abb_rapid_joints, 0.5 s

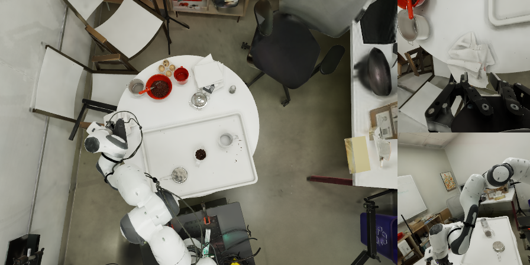R joints 9 52 15 -84 -40 148 -33, 734 268 141, 34 -5 -94, -93 14 -34, 52. Camera 419 -137 1506, 14 -4 -99, -23 -97 0
MoveAbsJ [8.9,52.4,15.1,-84.0,-39.8,148.3,-32.8], vmax, fine, tool0;
g_MoveTo 51.8;

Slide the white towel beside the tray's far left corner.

MoveAbsJ [10.1,62.1,14.5,-73.3,-39.8,147.4,-34.6], vmax, fine, tool0;
g_MoveTo 52.3;
